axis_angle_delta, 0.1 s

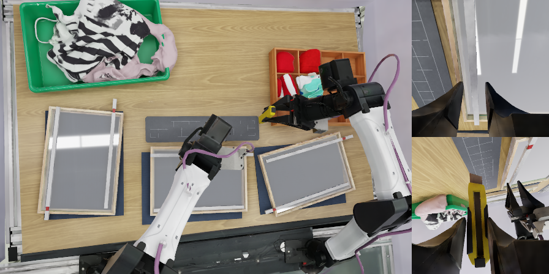R 410 -115 136, -11 53 -84, -98 8 17, 28. L 303 90 46, 0 -25 -97, -100 0 0, 27. Camera 304 199 864, 7 -18 -98, -2 -98 18

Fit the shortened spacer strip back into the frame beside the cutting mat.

right position: 0.0 0.1 -0.1; rotation: -0.24 0.73 0.64 0.3; gripper: 0.0
left position: 0.2 -0.1 -0.8; rotation: -0.60 -0.80 0.00 0.3; gripper: 2.7
